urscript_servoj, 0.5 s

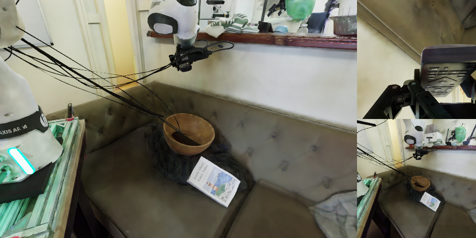R joints -8 26 38 -120 53 164 -111, 580 342 190, 22 59 -78, -98 12 -18, 56. Camera 254 -492 391, 29 82 -49, 94 -34 -1
servoj([-0.1357, 0.4479, 0.6555, -2.1020, 0.9187, 2.8686, -1.9456])
rq_move(93)

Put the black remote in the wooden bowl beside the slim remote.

servoj([-0.2716, 0.6155, 0.6915, -2.0594, 0.8971, 2.8260, -2.3231])
rq_move(209)
